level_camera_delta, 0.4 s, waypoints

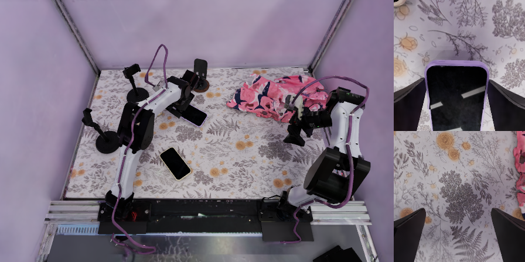R 314 771 442, -65 70 29, 39 -1 92, 86. L -102 907 650, -26 88 40, 55 -21 81, 76. Camera 955, -3 87 50, 100 3 0

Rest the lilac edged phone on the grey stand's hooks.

R500500500500500500501 L535453532538491481459
